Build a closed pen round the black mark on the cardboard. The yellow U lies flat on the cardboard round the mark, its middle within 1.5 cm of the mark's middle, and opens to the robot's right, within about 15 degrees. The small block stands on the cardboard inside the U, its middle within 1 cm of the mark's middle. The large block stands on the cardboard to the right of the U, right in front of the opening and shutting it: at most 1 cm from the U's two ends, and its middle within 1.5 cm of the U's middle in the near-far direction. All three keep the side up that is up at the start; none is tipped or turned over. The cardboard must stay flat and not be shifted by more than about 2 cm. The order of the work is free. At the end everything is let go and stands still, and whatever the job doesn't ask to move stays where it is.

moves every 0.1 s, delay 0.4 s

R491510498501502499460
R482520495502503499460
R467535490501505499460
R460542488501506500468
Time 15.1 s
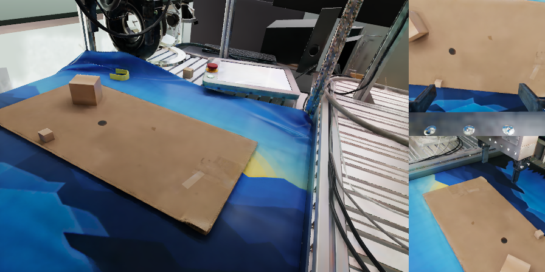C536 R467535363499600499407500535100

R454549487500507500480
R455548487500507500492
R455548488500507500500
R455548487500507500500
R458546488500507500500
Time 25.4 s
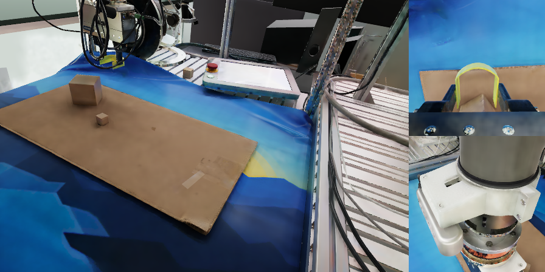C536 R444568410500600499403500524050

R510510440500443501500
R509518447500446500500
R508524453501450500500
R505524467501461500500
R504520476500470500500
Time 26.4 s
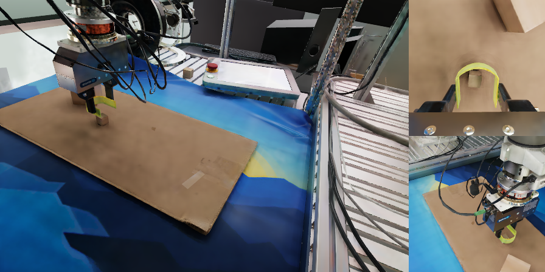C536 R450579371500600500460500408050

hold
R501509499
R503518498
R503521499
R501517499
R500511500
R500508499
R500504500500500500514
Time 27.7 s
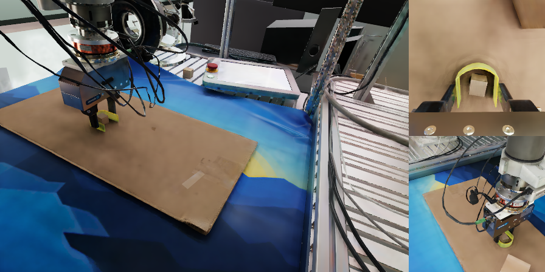C536 R451586371500600500460501408062

hold
R500491500
R500482500
R498468502500496500520
R497462505500492500520
R487462518500485500512
R479466530500482500500
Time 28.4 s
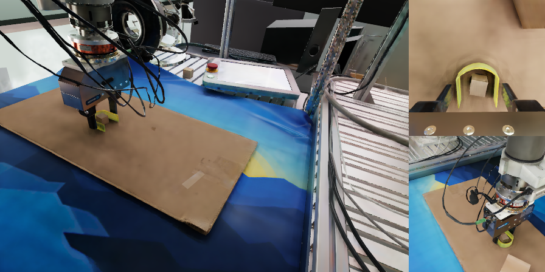C536 R451584370500600500460500408063

R470479541500480500500
R468489544500481500500
R467498544500481500500
R469498542500482500500
R476502532500486500500
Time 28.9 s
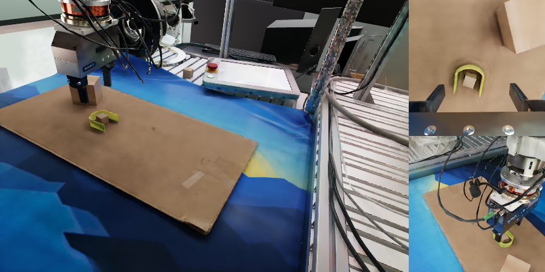C536 R445569379500600500481500402084

R483503524500490500500
R492503511500495500500
R496500506
hold
hold
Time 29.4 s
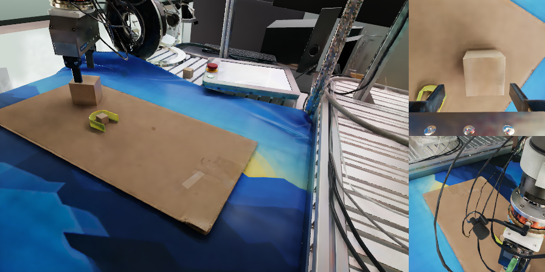C536 R432570396500600499505499400084

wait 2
R500514501
R500529501
R500533500
R500525499
R500512499500500500462
R500506499500500500462
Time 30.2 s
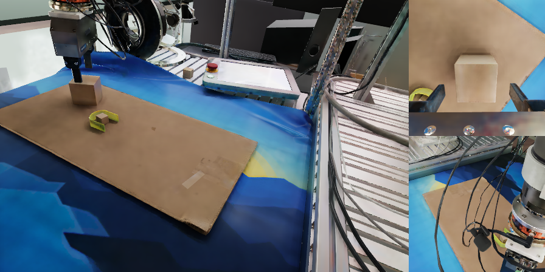C536 R431574397500600500507500400084

R500501500500500500476
R500500500500500500489
R500500500500500500489
R500500500500500500489
R500494500
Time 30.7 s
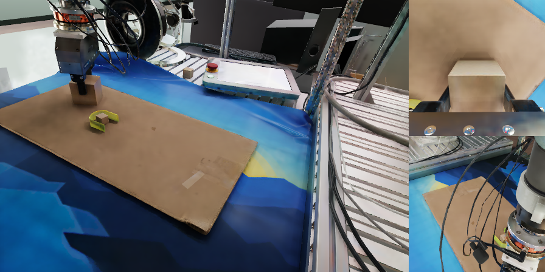C536 R431580397500600500507500400058

R500488500
R509479491500504500490
R519474483501508500490
R535479467501515500490
R543488458500517500490
R549494452500519500490
R549494453500519500490
R547496456501518500490
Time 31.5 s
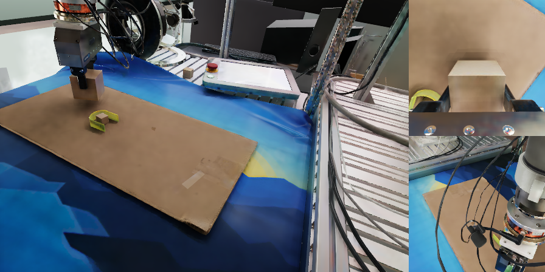C536 R437573392500600500499500400058

R544498459500517500490
R534501468500513500490
R525504476500510499490
R512503488500505499490
R506501495
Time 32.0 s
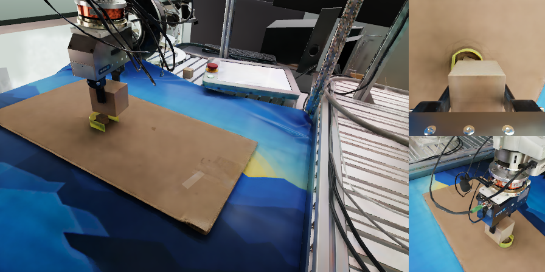C536 R460572370500600500468499405058

R501498500
hold
hold
hold
R499508500501501500490
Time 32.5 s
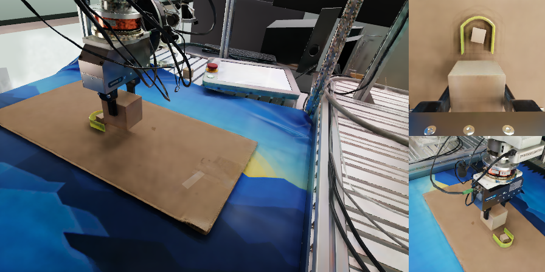C536 R465573365500600499462500408058

R497518501501502500490
R497521500
R498518500
R499511499
R499509500
R499504500499500500514
R499503500499500500514
R500501499499500500511
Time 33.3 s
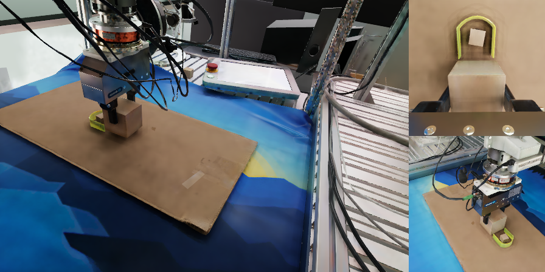C536 R464579365500600500460501408058

R500501500
hold
hold
hold
R500485500
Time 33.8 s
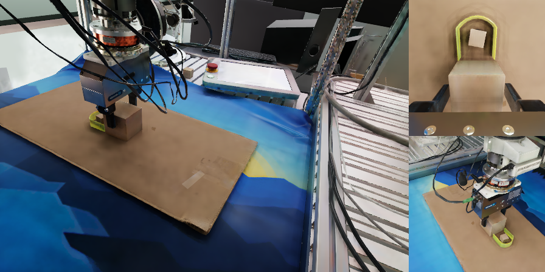C536 R464580365501600500460500408071

R500470500
R500453500
R500448500
R500451500
R500459500
R500477500
R500490500
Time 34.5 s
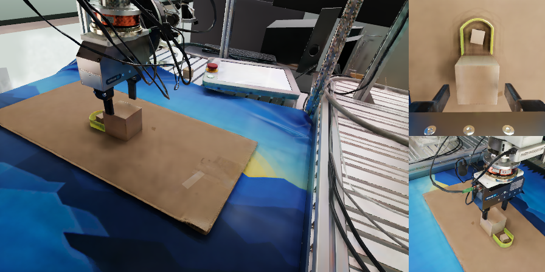C536 R464567365500600499460499408071

hold
hold
hold
hold
hold
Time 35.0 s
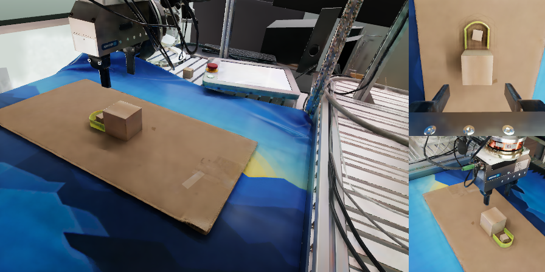C536 R464557365500600499460500408071

hold
hold
hold
hold
hold
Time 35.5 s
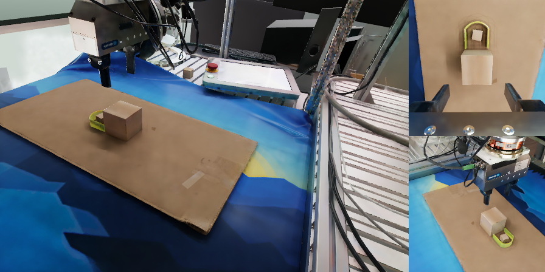C536 R464556365500600500460500408071

hold
hold
hold
hold
hold
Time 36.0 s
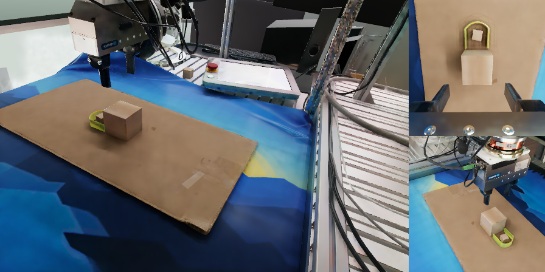C536 R464556365500600499460500408071

done
